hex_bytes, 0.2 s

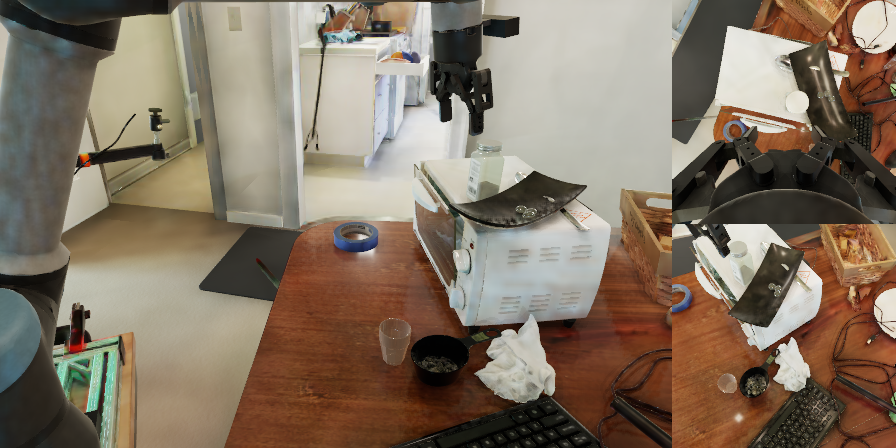R 208 202 768, 16 99 5, 33 0 -94, 85. Camera 542, 0 45 89, 100 1 0

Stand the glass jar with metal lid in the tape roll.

8168117F980080080000F
